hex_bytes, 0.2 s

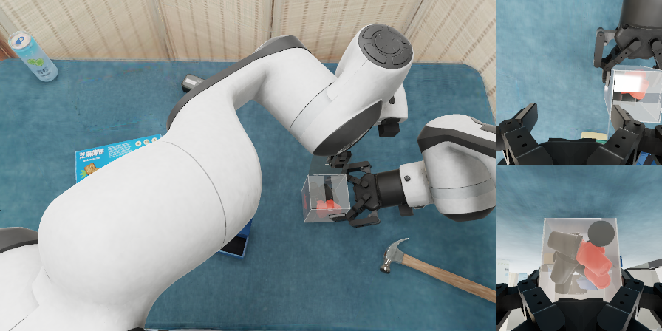R 189 797 243, -86 50 -2, 2 -1 -100, 76. L 169 679 335, 1 99 10, 2 10 -99, 85. Camera 865, 0 93 38, 100 0 0

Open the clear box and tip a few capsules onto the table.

80080080080080080095C80375385B8FA7FD80B000
